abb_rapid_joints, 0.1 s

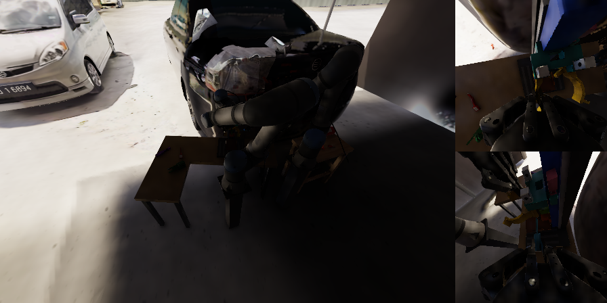R joints -54 -93 -143 -10 122 -20, 344 4 699, -2 63 -78, 87 -37 -32, 16. L joints -73 -71 -141 -50 80 49, 366 177 719, 19 -13 -97, -55 -84 1, 9. Camera -509 482 1448, 66 -24 -71, -35 -94 0
T_ROB_R: MoveAbsJ [-54.4,-93.2,-142.6,-9.8,121.8,-19.6], vmax, fine, tool0;
T_ROB_R: g_MoveTo 15.7;
T_ROB_L: MoveAbsJ [-72.6,-70.7,-140.9,-50.3,79.6,49.1], vmax, fine, tool0;
T_ROB_L: g_MoveTo 8.7;

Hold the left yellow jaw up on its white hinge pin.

T_ROB_R: MoveAbsJ [-54.1,-93.5,-142.3,-9.5,121.6,-19.2], vmax, fine, tool0;
T_ROB_R: g_MoveTo 0.5;
T_ROB_L: g_MoveTo 0.3;
